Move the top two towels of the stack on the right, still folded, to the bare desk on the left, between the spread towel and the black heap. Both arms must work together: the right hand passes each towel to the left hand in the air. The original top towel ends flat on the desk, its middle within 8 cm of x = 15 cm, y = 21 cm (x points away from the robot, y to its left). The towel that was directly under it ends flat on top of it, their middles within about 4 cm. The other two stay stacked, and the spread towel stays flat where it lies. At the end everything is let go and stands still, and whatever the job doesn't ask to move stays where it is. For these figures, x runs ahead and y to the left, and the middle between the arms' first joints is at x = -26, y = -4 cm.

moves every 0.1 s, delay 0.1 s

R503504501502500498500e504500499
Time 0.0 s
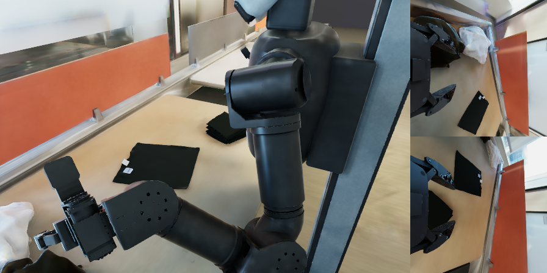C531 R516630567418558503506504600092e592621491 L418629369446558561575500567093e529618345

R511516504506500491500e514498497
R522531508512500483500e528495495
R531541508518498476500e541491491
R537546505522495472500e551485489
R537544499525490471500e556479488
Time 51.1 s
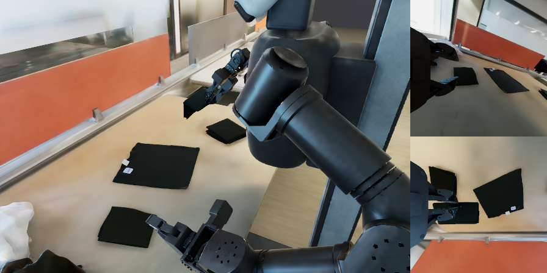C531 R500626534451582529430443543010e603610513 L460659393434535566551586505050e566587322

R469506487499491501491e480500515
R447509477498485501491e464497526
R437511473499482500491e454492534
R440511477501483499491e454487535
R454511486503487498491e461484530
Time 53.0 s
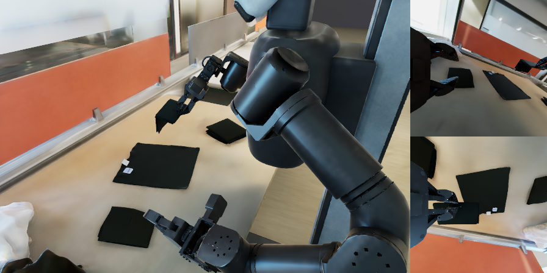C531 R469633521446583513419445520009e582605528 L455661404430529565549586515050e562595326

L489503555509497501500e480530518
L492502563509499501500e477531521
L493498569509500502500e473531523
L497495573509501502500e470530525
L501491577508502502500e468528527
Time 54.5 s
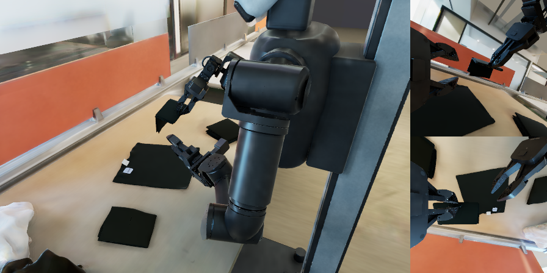C531 R469633521446583513419445520009e582605528 L463645492437493578520595524050e513621362

L517484523496507519500e466493520
L513487516496505519500e469492518
L511489512496504518500e472491516
L509490509497504516500e476491513
L507490507498504514500e480492510
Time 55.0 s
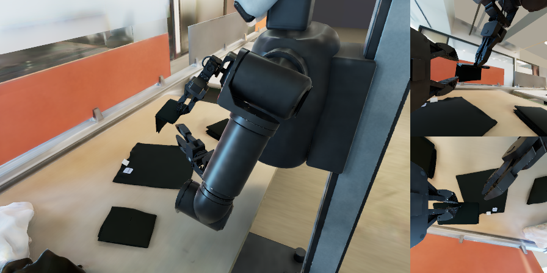C531 R469633521446583513419445520009e582605528 L468638499447481583492598517050e499618370

L505493504498503512500e484493507
L503495502499502509500e488494505
L502497501499502505500e492496503
Le496498501
hold
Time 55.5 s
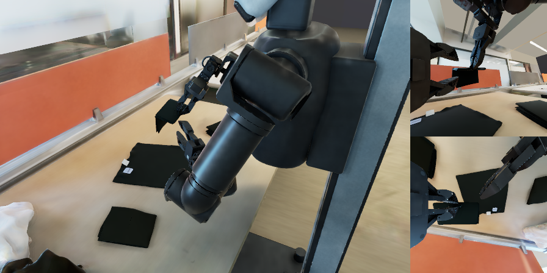C531 R469633521446583513419445520009e582605528 L470636500453477585480597516050e493616373

hold
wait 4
L497499505500500500494
L494497510500500500494
L493496512500500500495
L492496511
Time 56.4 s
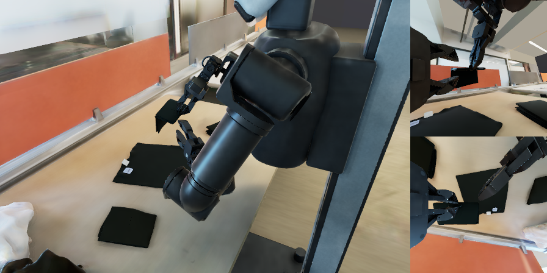C531 R469633521446583513419445520009e582605528 L468635503453477585480597516045e493616375

L493497510
L494497510
L494498509500499499500
L494498508
L495498507
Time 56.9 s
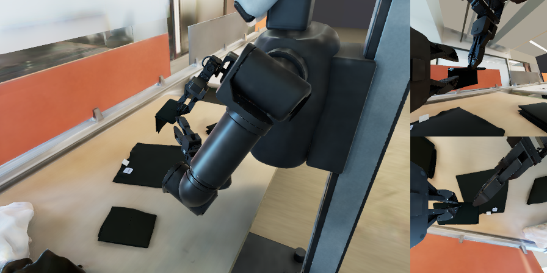C531 R469633521446583513419445520009e582605528 L466634507453477585481597515045e492615378

L496498506
L496498505
L496498505
L496499505
L496499504
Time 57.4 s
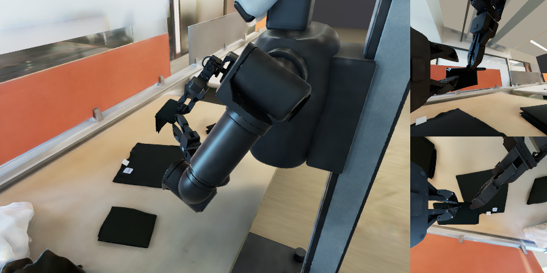C531 R469633521446583513419445520009e582605528 L464633510453477585481597515045e491615380

L496499504500500499490
L496499505500500499490
L497498505500500500492
L497498505
L496499504
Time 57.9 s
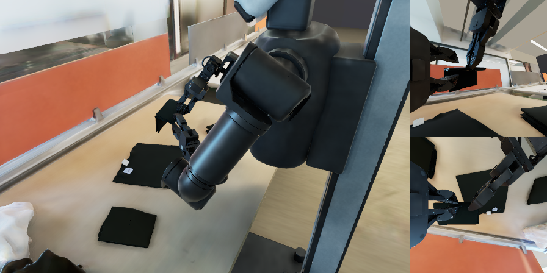C531 R469633521446583513419445520009e582605528 L463633512453477585481597515036e491614382

L497499503
L497499503500500500488
L497499504500500500488
L497499504500499500491
L498500502500499499473
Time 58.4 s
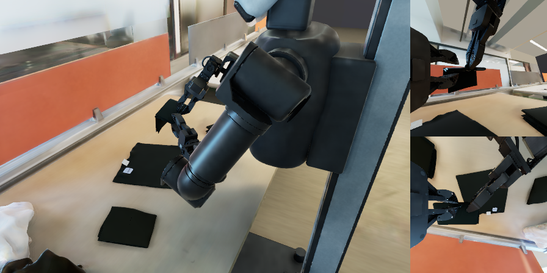C531 R469633521446583513419445520009e582605528 L462633513453477585481597515025e491614383

L499500501500500499475
L499500500501500500480
L499500500501500500480
L499499500500500500480
hold
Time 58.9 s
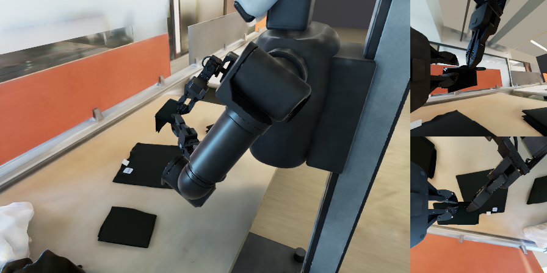C531 R469633522446583513419445520009e582605528 L462633514453477585481597515020e491614383

hold
hold
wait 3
R500499500500500500515
R500498500500500500515
R501496500500500500519
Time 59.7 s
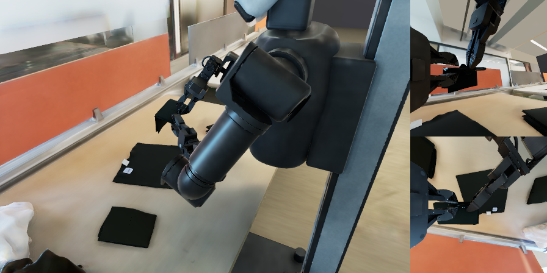C531 R469633522446584513419445520018e582604529 L462633513453478585481597515009e491614383

R500493500500500500512 L501500500500500500492
R502483504500500501511 L501501500500500500492
R504474508501500501507 L500501500500500500492
R511468520501500501506e508477521 L501501501
R517467529e519469526 L500501500
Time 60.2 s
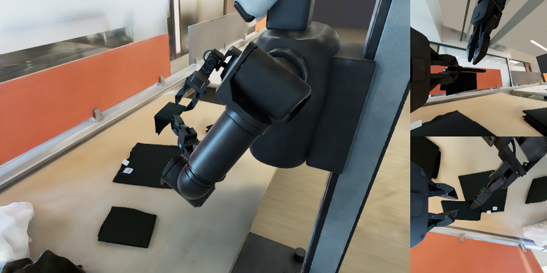C531 R472625524447584511419446520034e583602531 L462632514453477585481597515009e491614383

R512477524
R504491509
hold
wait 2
L500500500500500499492e502501500
L498501500501499496492e504502499
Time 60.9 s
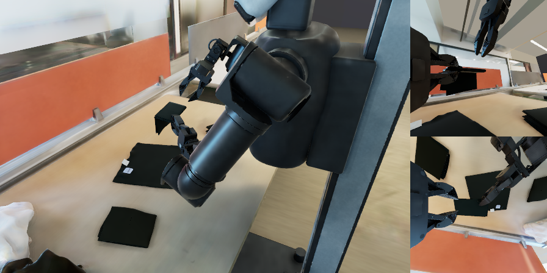C531 R475619530446583513419445520035e587595537 L462633514453478585481597515009e491614383

L494502499501498493492e507504497
L491503498502498490492e510506494
L488503496502498488492e513507491
L483506493502497486492e515508489
L479506489503496485492e518509487
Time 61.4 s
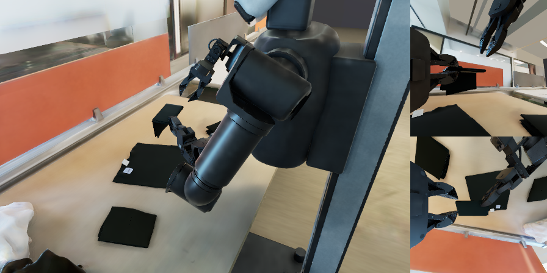C531 R475619530446583513419444520035e587595537 L458635512447484583498598518009e496617379

L475507485504495484492e521510485
L470507478504495483492e523509482
L466508471504494484492e524508479
L463509463504494485492e526507477
L462512457503494486492e528506475
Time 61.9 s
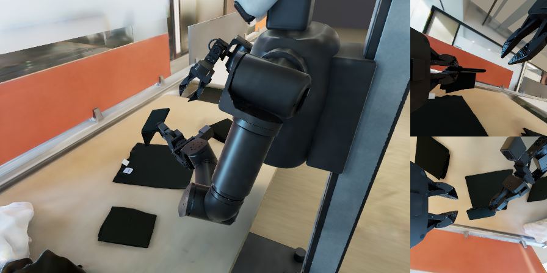C531 R475619530446583513419444520035e587595537 L445639502438495579525594525009e507621370

L460513447502493488492e529504474
L460513439501493490492e529502472
L463513432500494492492e530500471
L466512427499494494492e530497470
L470512422497494496492e530495470
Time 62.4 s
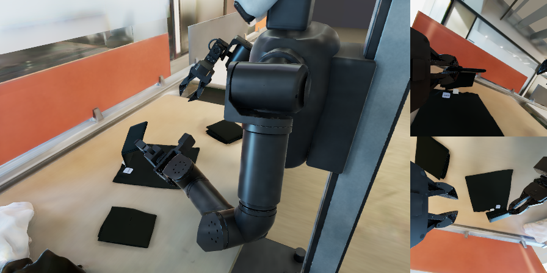C531 R475619530446583513419444520035e587595537 L428645473432505573538588529009e522622357

L475511420495495498492e529492470
L481509419493496499492e528490471
L486507421492497500492e527488472
L491505424491498500492e525487474
L495504429490498500492e523486476
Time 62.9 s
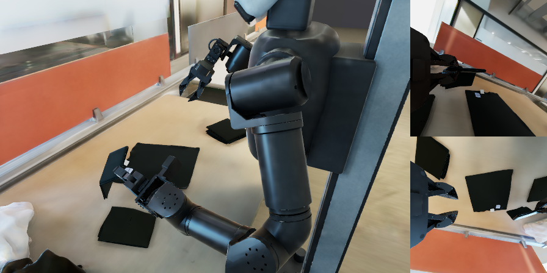C531 R475619530446583513419444520035e587595537 L420649436429515569539590521009e535617344

L499501436490499501492e521486478
L502500445490500501492e518486481
L503500452491500501492e515487484
L503499462492500501492e512489487
L503499473494501501492e508492491
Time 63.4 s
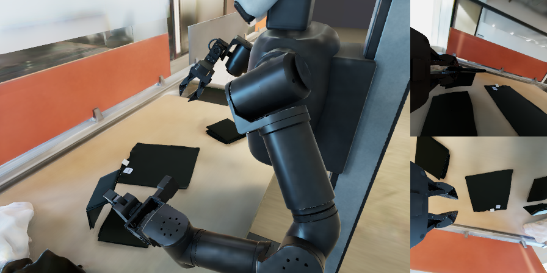C531 R475619530446583513419444520035e587595537 L422650410429524566538592507009e543612335

L502499485496501501492e505495495
L501500493e502498498
L501500498
hold
hold
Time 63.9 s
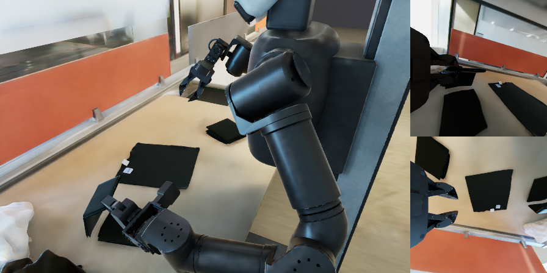C531 R475619530446583513419444520035e587595537 L422650406429526566537593504009e545610333

hold
L505503500500500499492
L510506501
L514508501500500498492
L514508502
L514508503500500498492
L515508503
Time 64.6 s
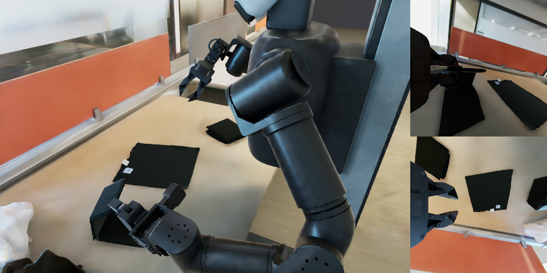C531 R475619530446583513419444520035e587595537 L428653407430528565539592503009e549608333

L514507502501500498492e506493494
L513507501501500497492e505493492
L514508502
L515508503500500498492
L515508502500500497492
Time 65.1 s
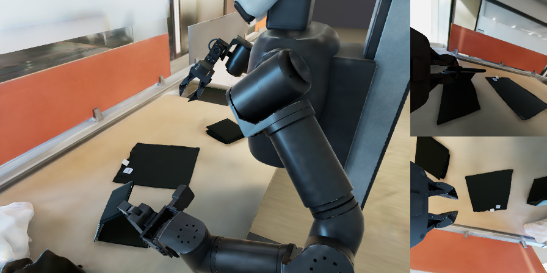C531 R475619530446583513419444520035e587595537 L434656407431530565542591503009e552606332

L514508502501500497492
L514508502501500497492
L512507502e503494493
L511509502500500498492e500494493
L510511502
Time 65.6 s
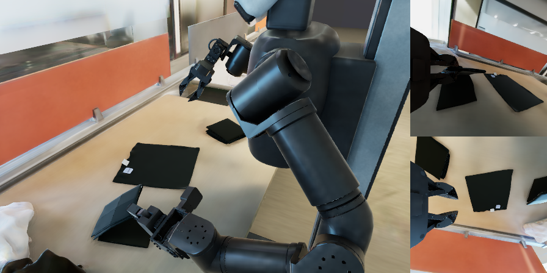C531 R475619530446583513419444520035e587595537 L440660408432532565546589504009e555604331

L510511502500500498492
L509512501
L509511501501500498492
L508511501
L507509501
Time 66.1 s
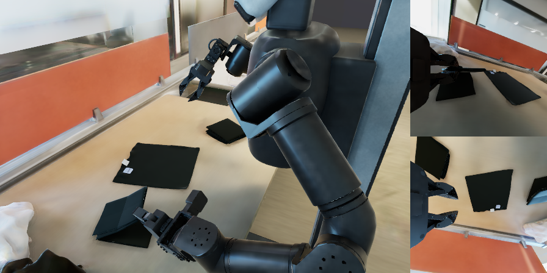C531 R475619530446583513419444520035e587595537 L444664408433533566548588504009e555604331

L506508501500500498492e498497496
L505507501e498497495
L504507501
L504507501
L503507500
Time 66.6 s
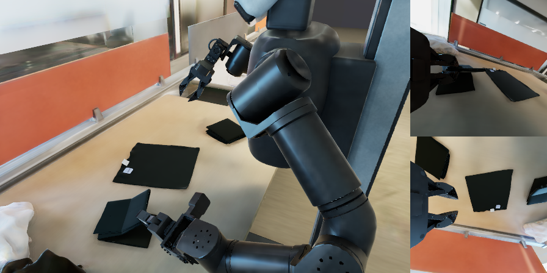C531 R475619530446583513419444520035e587595537 L446668408433535566549587504009e555603330

L502506501
L501505501
L501505501
L502505501
L502506501500500499492
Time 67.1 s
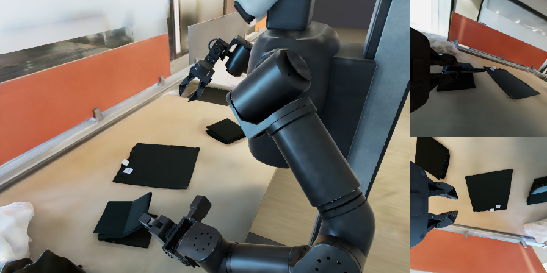C531 R475619530446583513419444520035e587595537 L447670408433535566549587504009e555604330

L502505501
L501505501
L502506502
L502506502
L502506501
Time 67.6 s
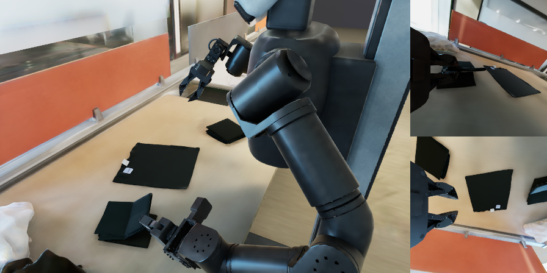C531 R475619530446583513419444520035e587595537 L447672409433535566549587504009e554604330

L502505501e497499497
L502504501
L502503500
L501502500
L501502500
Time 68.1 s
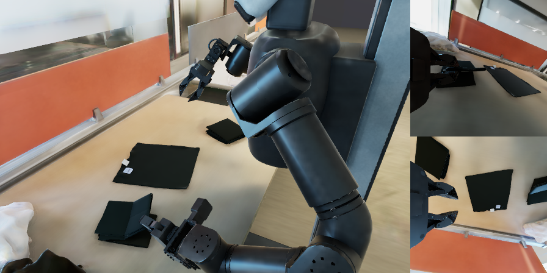C531 R475619530446583513419444520035e587595537 L447673409433535566549587505009e554604330

L501502500
L501502500
hold
L501502500500500499514
L501502500500499498510
L501500498500499499515
L502497498501500500509
L505497494501500501506
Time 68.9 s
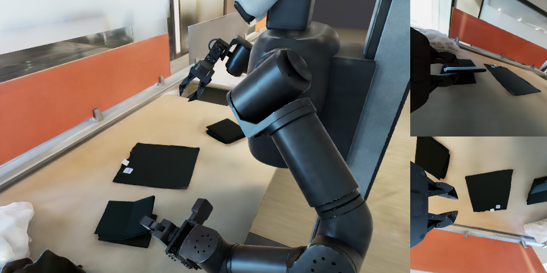C531 R475619530446583513419444520035e587595537 L449674408434536566551586505023e554603330

L507498490
L510501488
L507500491
L507500491
L508498490
